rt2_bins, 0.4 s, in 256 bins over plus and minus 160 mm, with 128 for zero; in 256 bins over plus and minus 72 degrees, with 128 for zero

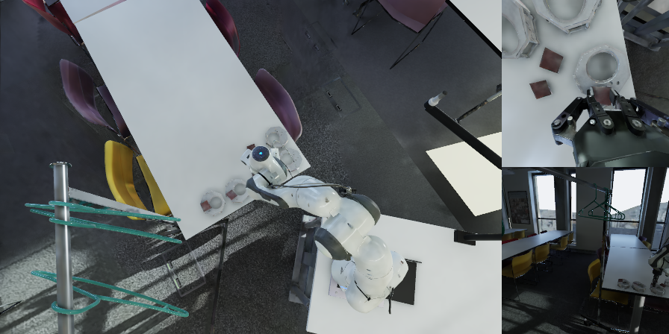R 506 -363 53, 0 1 -100, -35 94 1, 38. Camera 469 -36 1442, 6 -25 -97, -98 -22 0

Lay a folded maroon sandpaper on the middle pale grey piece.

0 128 128 128 128 128 128 254
